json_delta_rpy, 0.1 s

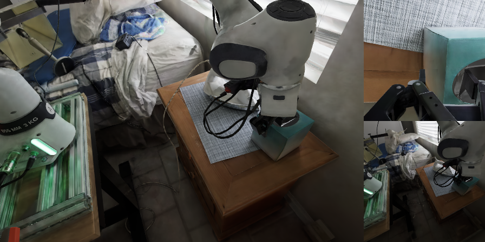R 615 -263 113, 19 1 -98, 98 7 19, 54. Camera 281 -499 561, 18 65 -73, 91 -40 -13

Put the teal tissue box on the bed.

{"arm": {"rotation": {"roll": 0.4, "pitch": 0.1, "yaw": 0.0}, "grip": 0.18}}
